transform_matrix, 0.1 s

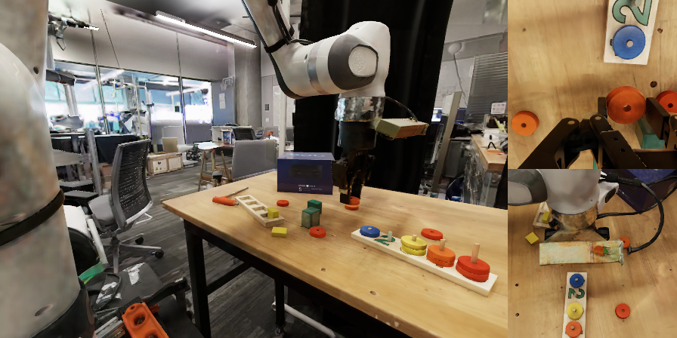R 550 -55 80, 0 2 -100, -100 3 0, 37. Camera 64 -299 254, 62 75 -21, 77 -64 -2
matrix: -0.029 -1.000 0.000 0.550 -0.999 0.029 0.019 -0.055 -0.019 0.000 -1.000 0.080; gripper: 0.037

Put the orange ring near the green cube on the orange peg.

matrix: -0.037 -0.999 -0.001 0.542 -0.999 0.037 0.004 -0.107 -0.004 0.002 -1.000 0.091; gripper: 0.000
